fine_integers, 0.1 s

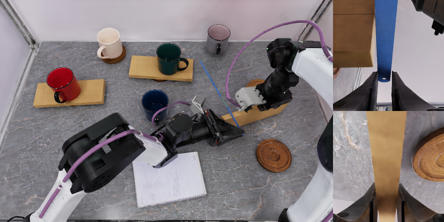R 382 -344 84, 0 -2 -100, 95 33 -1, 16. L 277 -212 103, 32 -95 -1, 1 -1 100, 12. Camera 1 -5 718, 49 0 -87, 0 -100 -1
38177,-34367,8374,18191,25490,-272,1611,27729,-21194,10332,15685,2603,2545,1177

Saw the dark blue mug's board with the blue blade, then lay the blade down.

37794,-34668,7384,18365,25315,-557,0,27924,-20828,14154,14817,2302,2990,0
